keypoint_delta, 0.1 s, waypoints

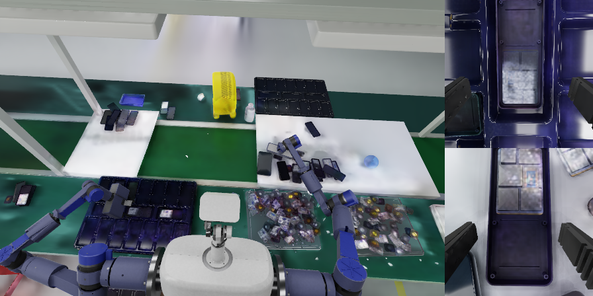R 362 1230 803, 19 87 45, 92 -1 -38, 64. L -469 1220 444, 35 94 -1, -7 1 -100, 74. Camera 1308, 1 83 56, 100 -1 0

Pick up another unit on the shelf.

R500503501504500496496499501 L500500500500499496500499505
